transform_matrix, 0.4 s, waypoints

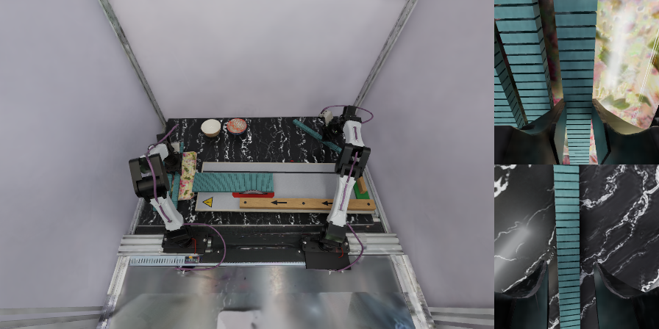R 585 -402 50, 52 35 -78, 70 -69 17, 47. L 340 409 35, 27 3 -96, 10 -99 -1, 26. Camera -219 7 979, 54 3 -84, 3 -100 -2
right matrix: 0.478 0.705 0.524 0.585 0.635 -0.690 0.349 -0.402 0.607 0.166 -0.777 0.050; gripper: 0.047
left matrix: 0.956 0.103 0.273 0.340 0.098 -0.995 0.034 0.409 0.275 -0.006 -0.961 0.035; gripper: 0.026

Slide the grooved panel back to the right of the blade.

right gripper: 0.048
left matrix: 0.965 0.092 0.244 0.333 0.090 -0.996 0.020 0.405 0.245 0.002 -0.969 0.053; gripper: 0.042
